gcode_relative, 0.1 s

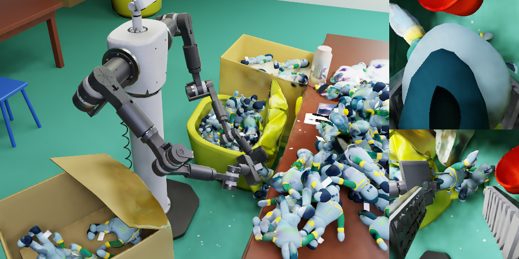R 599 -19 490, 24 77 -59, 60 -59 -53, 46. L 603 211 302, 61 0 -79, -76 -29 -58, 45. Camera 824 -1538 1767, -28 78 -56, 94 34 0

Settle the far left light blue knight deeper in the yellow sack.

T1 G91 G1 X0.0 Y0.0 Z0.0 A0.0 B0.0 C0.0 S44.0
T2 G91 G1 X-1.2 Y-2.3 Z0.0 A0.4 B-0.2 C-0.6 S0.0
